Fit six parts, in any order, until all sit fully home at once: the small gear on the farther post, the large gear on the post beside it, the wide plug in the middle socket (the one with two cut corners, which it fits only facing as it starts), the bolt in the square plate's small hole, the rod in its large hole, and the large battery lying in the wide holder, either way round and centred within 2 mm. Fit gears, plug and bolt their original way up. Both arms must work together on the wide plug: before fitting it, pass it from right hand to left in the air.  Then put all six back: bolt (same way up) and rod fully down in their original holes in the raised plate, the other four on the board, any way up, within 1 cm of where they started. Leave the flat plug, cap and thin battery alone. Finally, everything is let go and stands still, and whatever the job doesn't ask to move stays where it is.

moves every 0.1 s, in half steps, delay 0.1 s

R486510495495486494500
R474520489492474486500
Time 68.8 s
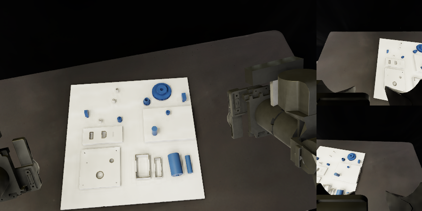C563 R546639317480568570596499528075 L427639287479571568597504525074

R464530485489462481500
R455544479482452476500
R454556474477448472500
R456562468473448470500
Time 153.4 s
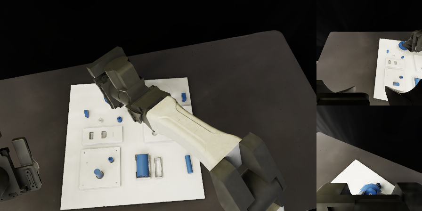C563 R463673350445558560574499567030 L427639287479570568597504525074

R485506506508500507490
R488512504508500507490
R488518501506500505490
R490522500505500504490
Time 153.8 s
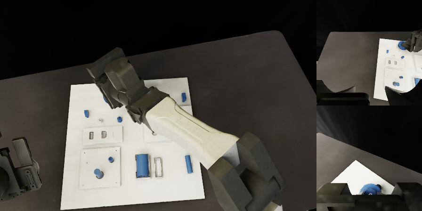C563 R463674351445557561574499567030 L427639287479570568597504525074

R490520500505500504490
R490516500505500504490
R492508499506500505490
R490504500506500505490
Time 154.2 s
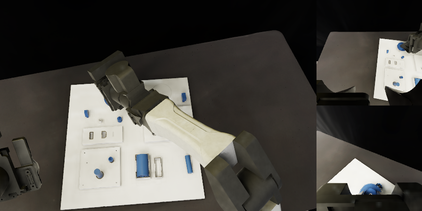C563 R463677351445557561574499567030 L427639287479570568597504525074

R491500502506500505490
R490498500506500505490
R490498500506500505490
R492498499505500504490
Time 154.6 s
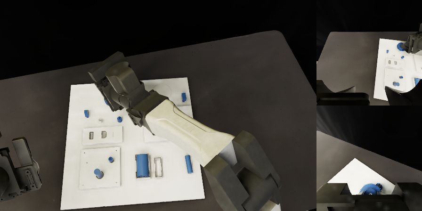C563 R463678351445557561574499567030 L427639287479570568597504525074

R492498499
R493494500
R496494501
hold
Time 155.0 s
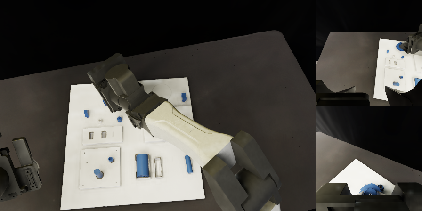C563 R461678351444555562573499568030 L427639287479570568597504525074

hold
hold
hold
hold
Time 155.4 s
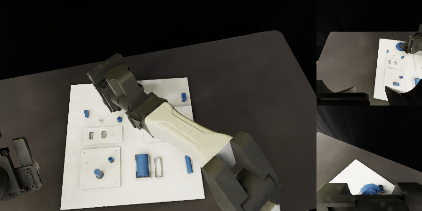C563 R461678351444554562574499568030 L427639287479570568597504525074

R500500500502498499490
R500504500
R500506500502498496490
R500510500
R500510500
R500514500
R500516500
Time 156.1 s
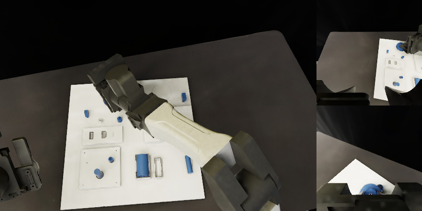C563 R462678351444554563574498568030 L427639287479570568597504525074

R499518498499498496490
R499518498
R499520498
R499522498
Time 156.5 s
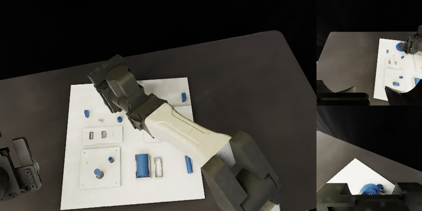C563 R462679351444555562574498568030 L427639287479570568597504525074

R499524498498498497490
R499528498
R497530500496498495490
R498528501496498495490
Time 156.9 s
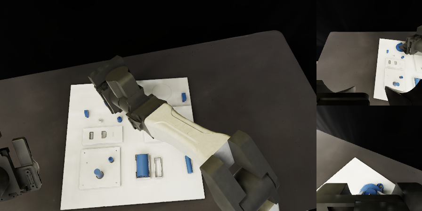C563 R462681351445555562574498568030 L427639287479570568597504525074

R497526502496498495490
R498526501496498495490
R497520502496498495490
R497514502
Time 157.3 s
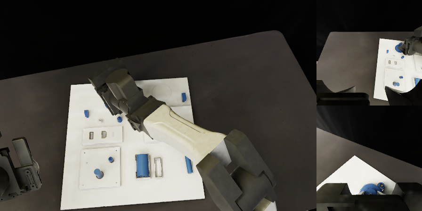C563 R462684351445556562574498568030 L427639287479570568597504525074

R497510502
R497506502
R498504501
hold
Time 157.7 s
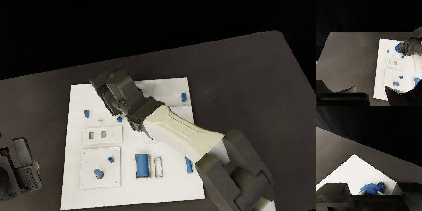C563 R462685351445557562574498568030 L427639287479570568597504525074

hold
hold
hold
hold
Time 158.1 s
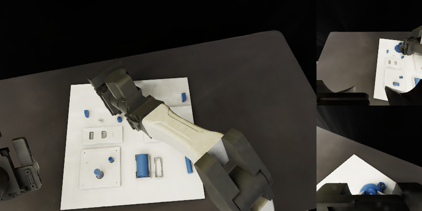C563 R461685351446557561573497568030 L427639287479570568597504525074

R499502498500498500523
R499502498500498500523
R499502498500500500523
hold
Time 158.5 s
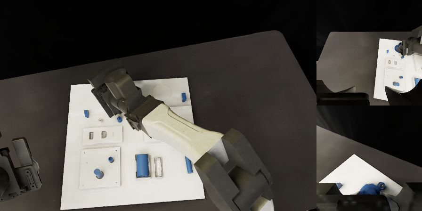C563 R462685351446558561573497568051 L427639287479570568597504525074

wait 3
R499482498
R499466498
R499448498
R498430501
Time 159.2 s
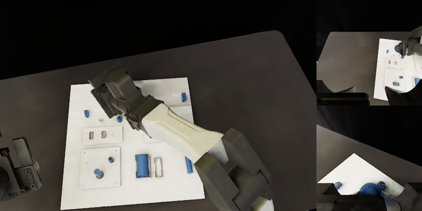C563 R462685351446559560573497568053 L427639287479570568597504525074

R500420500
R503412498
R518418494504502505500
R530418493506504505500
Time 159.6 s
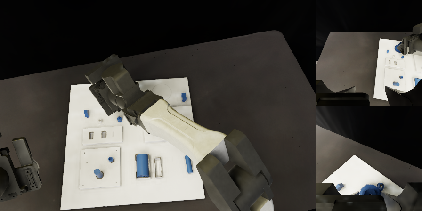C563 R462682351447561559573497568053 L427639287479570568597504525074

R541420495512510509500
R551428495514516512500
R554440500518520514480
R555442507522524516480
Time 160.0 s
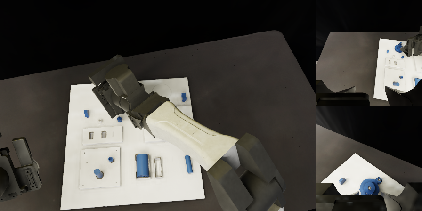C563 R467679347449561560574496567041 L427639287479570568597504525074

R567438513526530518493
R576428516528532521509
R587420517532536523500
R591416519535538527500
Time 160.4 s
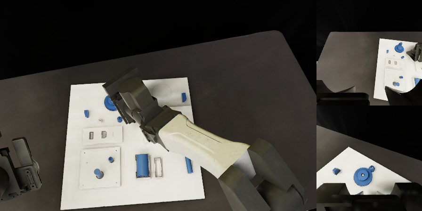C563 R478681344455558568580493559033 L427639287479570568597504525074

R593418518537540527500
R593422515537540527500
R573426518532532523500
R575426517532532523500
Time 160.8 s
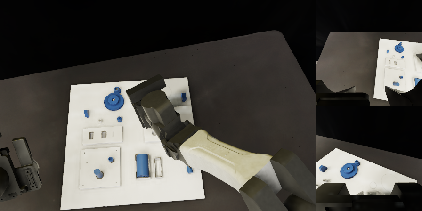C563 R490680343463550578588492547033 L427639287479570568597504525074

R581426515533534525500
R582430507531532525500
R589434506532536523500
R592434507535538524500
